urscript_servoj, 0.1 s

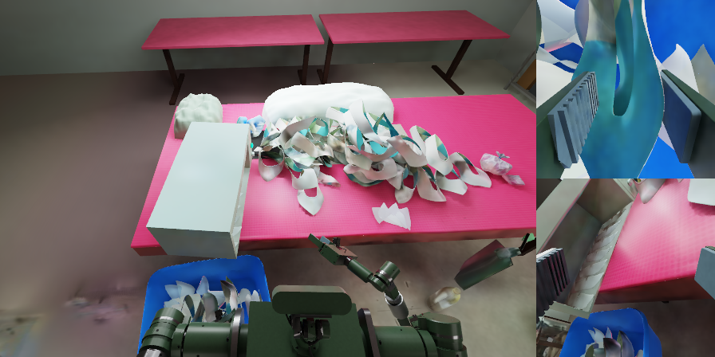R joints 118 -70 -111 -136 34 74 57, 401 -112 160, 74 61 -28, 27 -66 -70, 86. L joints 113 51 -25 -131 40 64 -104, 172 268 -130, 60 -22 -77, 25 -86 44, 39. Camera -101 76 1132, 65 2 -76, 2 -100 -1
servoj([2.0584, -1.2280, -1.9315, -2.3682, 0.5920, 1.2875, 1.0010]) # right
rq_move(0) # right
servoj([1.9772, 0.8861, -0.4327, -2.2921, 0.7053, 1.1121, -1.8085]) # left
rq_move(138) # left

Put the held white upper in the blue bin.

servoj([2.0571, -1.2284, -1.9331, -2.3630, 0.5904, 1.2860, 1.0011]) # right
servoj([2.0107, 0.8686, -0.4225, -2.3638, 0.7273, 1.1522, -1.7832]) # left
rq_move(137) # left
